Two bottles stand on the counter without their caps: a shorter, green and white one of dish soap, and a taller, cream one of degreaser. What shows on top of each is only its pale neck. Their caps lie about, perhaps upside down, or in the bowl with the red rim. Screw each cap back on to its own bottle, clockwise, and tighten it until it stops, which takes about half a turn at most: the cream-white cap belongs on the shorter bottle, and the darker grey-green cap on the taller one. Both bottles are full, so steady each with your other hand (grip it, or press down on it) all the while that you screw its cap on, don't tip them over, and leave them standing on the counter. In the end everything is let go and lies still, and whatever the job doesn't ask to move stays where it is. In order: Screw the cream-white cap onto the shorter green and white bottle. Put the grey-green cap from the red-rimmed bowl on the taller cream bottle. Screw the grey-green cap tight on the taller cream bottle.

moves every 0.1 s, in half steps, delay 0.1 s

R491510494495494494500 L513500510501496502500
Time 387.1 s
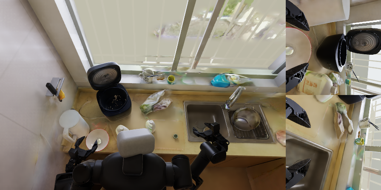C558 R602787367473559576593497535092e564780265 L404791341526529592596499473093e413739205

R480520490490486490500 L525500521502490503500
R455542479479468478490e557476446 L554488550506480505491e496512508
R437562469470454470490e580462433 L571480572509472508491e490530517
R415580459463440467474 L582462586509472508474
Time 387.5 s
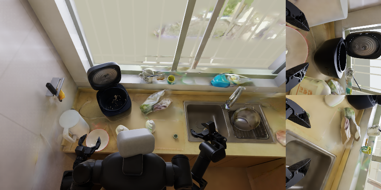C558 R595794363469572562583490554086e573776260 L410790350508527596599507489087e414745208

R403586457461434471479 L569446596512466509478
R406582460463436477481e590446498 L545424598513468508478e500604580
R410576462467438482490e592442517 L531418592512470506488e486606602
R436554470476456488495 L518430569510482507494
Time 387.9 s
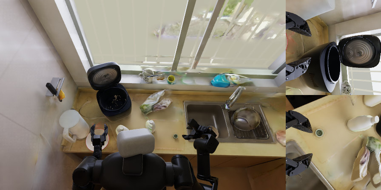C558 R576810355463589525548496588062e588768257 L417779368480522595597516516060e416760219

R457534482486474495500 L513450545507490502500
R482514493495488496500e524480509 L503476520503494500500e485522536
R496506498e520482503 L504486509e478506514
L504498502
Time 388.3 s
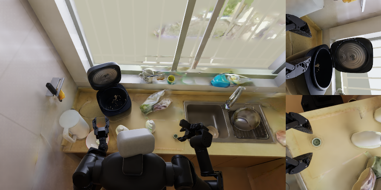C558 R571814353463592516538499593060e594763260 L418773374476519595596516521059e415769230

R498502497
hold
hold
hold
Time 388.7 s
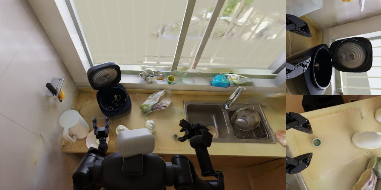C558 R571814353463592515537500593060e595763260 L419773374476519595596516521059e413769230

hold
R496512501
R490526503
R483540500 L518498511498508497500e465504521
R481546501e503496500 L537496520497514492500e459510535
R480548503e505496504 L575482544496528485500
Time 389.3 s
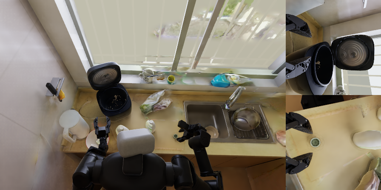C558 R568821354463591516538499593060e594764260 L423774376482522596598513516059e411771236

R483548500 L608480559492540476500
R486532501498500501460 L619466563491546472500
R491516502500500503460 L621464562490548470500e504544636
R498506504501500502469 L610464555487548470500e501530646
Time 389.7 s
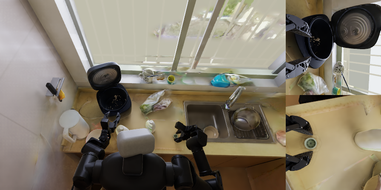C558 R565827354463592515537500593035e594764260 L450771386521531593598491481059e412778255

R500504500500500500485 L599472549484548472500
R500502500498500501485 L589470539481546471500
R500500500498500501485 L587472530479546471500
R492472499504500505490 L578472522479546471500e479472623
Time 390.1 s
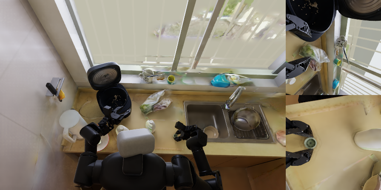C558 R565827355462591515537500593035e593764260 L472768392560536572580467450059e412780283

R482444499506498508490 L576476511475546473500e458460611
R454424505516496525490 L559488499472546479500
R430416507527494540490 L564484485472550479500
R417414502535494551490 L554486475470550480500
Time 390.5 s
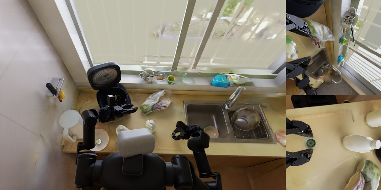C558 R555813355446581523534496594035e589766255 L488764390587532538549442435059e408772305

R408410501540494555490 L548486464469552481500e455430583
R411410494542496556490e420530445 L538488454468552484500e449422575
R411408491542496556490 L528498447470550490500
R415410486542500556490 L523496433468552491500
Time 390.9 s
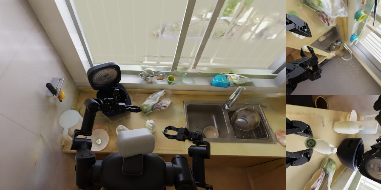C558 R534792354418541539533479592035e574772245 L497760380597522495514423438059e402758321

R413408487543500555490 L518494424468554491500
R414408482543502555490e440506472 L510496416469552495500e495426554
R412404478542502556490e447504479 L503498406470552497500e502432546
R417418469537502553490 L495504419477544499500
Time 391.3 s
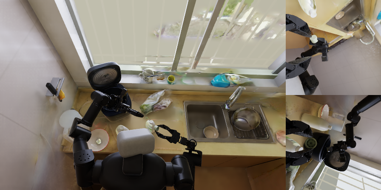C558 R517770351411491545545464582035e558775240 L499757361588508454486410458059e402746331

R424416474537504550490 L494508432484534502500
R448440484525504534490e468506504 L497504460491520502500
R466462491514502522490e507502502 L500502483497508502500
R481488491506498508490 L501498494e495482506
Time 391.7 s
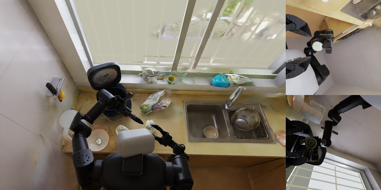C558 R506757347419460543558462572035e549776240 L498758353580505440481407467059e403741335

R490500497 L500496497e494484505
hold
hold
hold
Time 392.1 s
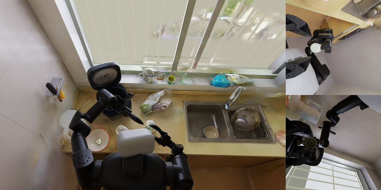C558 R505757347419459542557462573035e550776240 L498757352579505440481407468059e402740335

hold
L510498493499498498500
L521498485499496498500
Re539496499 L529496476499496496500
Re553494501 L533494471499496496500e494514489
R496504495 L533494471e494504495
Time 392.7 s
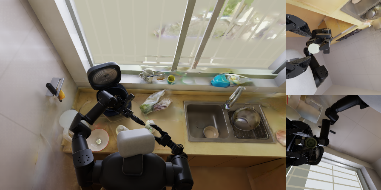C558 R505757347419459542557462573035e554776240 L504757349582503443481408467059e403743333

L528504474
Re552490503 L518500484500500500461
Re568488507 L508498491499500498461
R498504497 L502498496499500498470e491484504
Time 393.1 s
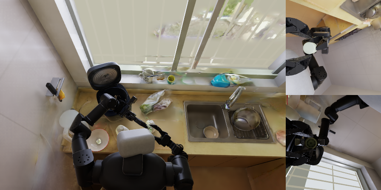C558 R505757347419459542557462573035e559775240 L507757346582504443482407467035e402743333

L502498496499502498486e489478508
R499500498501500502525e545490507 L500500497500502500486
R502502499500500500526e553488508 L502500496500502500486
R511514492497500500520 L497500500
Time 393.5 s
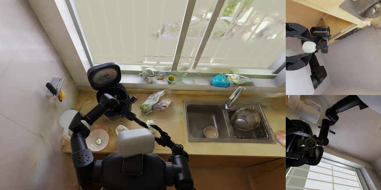C558 R505757346419459542557462573052e565774241 L507757346582503443481407467035e401741334

R522518489497502500508 L491498504
R500536497486500495512 L477488519505498506490e481458511
R476544508480498493511e527486493 L467478529508498514490e477438519
R440552512471498491525e515490494 L451458544515498531490
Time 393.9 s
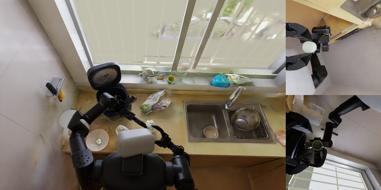C558 R504764346418465544555467577067e567773239 L503755348582508443485407466035e400734336

R412560516464498489520 L441442548521498545490
R406560510466498491519 L437432552527496550490
R409560505467500489510 L434440549529494553490e494320515
R414570499467502489505 L428466541531492559490
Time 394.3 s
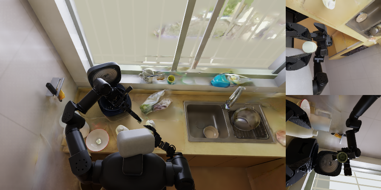C558 R485779349414486550551484584091e565773238 L492744355573544447517414451035e399710339

R417572492467502492500e497500500 L420490537532490563490
R433564487472504493500e511500504 L421514524532488563490
R450550483481502491500 L422528516535486564490
R474530489489502496500 L420552502534486562490
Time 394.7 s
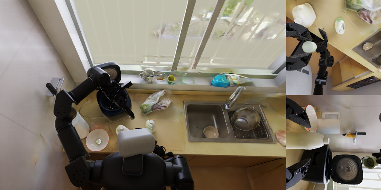C558 R470792347415502552552499585092e562773237 L477746359546583467553445436035e401679334

R493510498 L417572492535484561490e522374432
R503506500e532498513 L421590477533484558490e527394435
R504508499e539496516 L421596471530484555490
R505508496 L443576473520488537490
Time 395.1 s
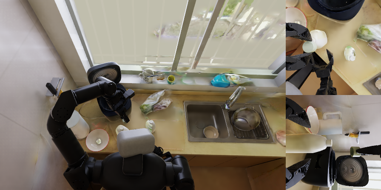C558 R469793347415502552552501585092e563773238 L464763356510599494573489433035e405661325

R503506498 L462550479514492522490
R504506499 L481520494506492508490
R506506501 L490504497
R504504499 L496498508502494499490
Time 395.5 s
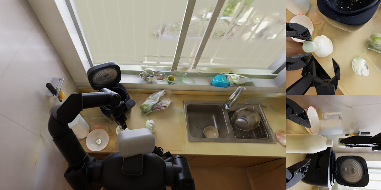C558 R469793347415503553553500585092e565773239 L459770352499600499575500433035e409656323

L497498510502494499490
L496496508502494499490
L496496508500494497490
L498498507
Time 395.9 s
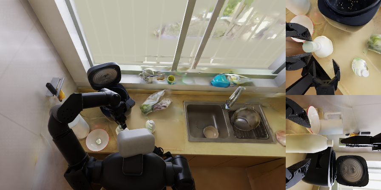C558 R469794347415503553553500585092e566773239 L459769353500600499575500434035e409656322

L498500504
hold
hold
hold
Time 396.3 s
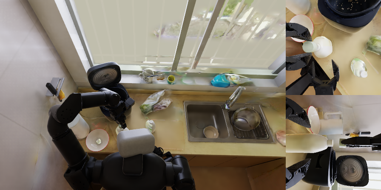C558 R469794347415503553553500585092e565773240 L459769353500600500576499435035e408656322

hold
R488500507
R478500514
R463500525
R457500529e485520541
R453498530e490520547
